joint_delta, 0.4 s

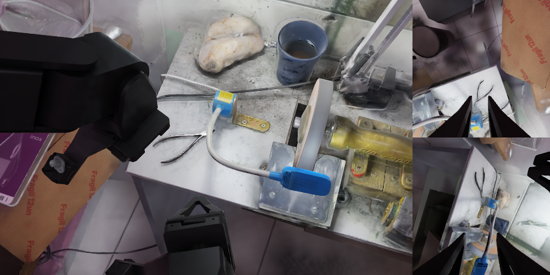R joints -87 29 112 -115 -17 5 63, 449 -35 139, 76 26 -60, 50 35 79, 39. L joints -70 -166 51 83 -45 -30 59, 500 82 157, -3 1 -100, 36 93 0, 19. Camera 275 -99 723, 43 14 -89, 31 -95 0

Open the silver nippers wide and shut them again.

R558429474561678721456501 L500500500500500500500501
